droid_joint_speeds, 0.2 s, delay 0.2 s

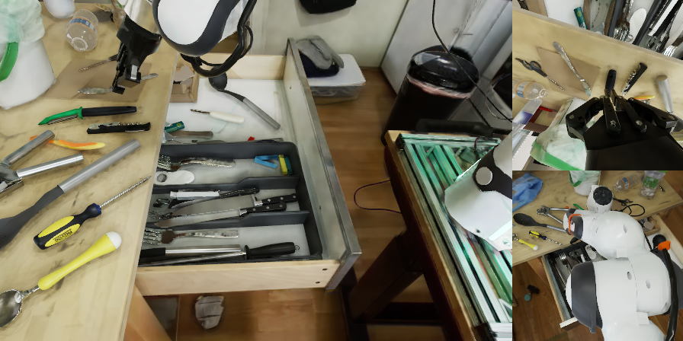R joints -23 35 11 -102 5 167 -40, 767 -173 287, 53 -2 -85, -27 95 -19, 8. Camera 501 367 666, -4 -65 -76, -100 -1 6

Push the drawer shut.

[-0.22, -0.23, 0.12, -0.35, 0.16, -0.01, -0.14, 0.99]
